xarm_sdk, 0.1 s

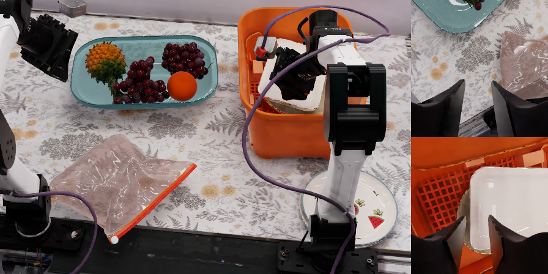R 373 -194 135, 31 58 -75, 95 -16 27, 33. L 249 281 254, 49 -32 -81, -55 -84 1, 35. Camera -694 -139 1145, 66 8 -74, 12 -99 0
right.set_servo_cartesian([373.4, -194.2, 135.0, 160.2, -36.9, 92.5])
right.set_gripper_position(316)
left.set_servo_cartesian([249.4, 281.4, 254.1, 179.5, -35.7, -32.8])
left.set_gripper_position(338)

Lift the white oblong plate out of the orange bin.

right.set_servo_cartesian([377.5, -192.5, 112.8, 160.5, -36.2, 90.8])
right.set_gripper_position(318)
left.set_servo_cartesian([249.4, 281.4, 254.1, 179.4, -35.7, -32.8])
left.set_gripper_position(325)
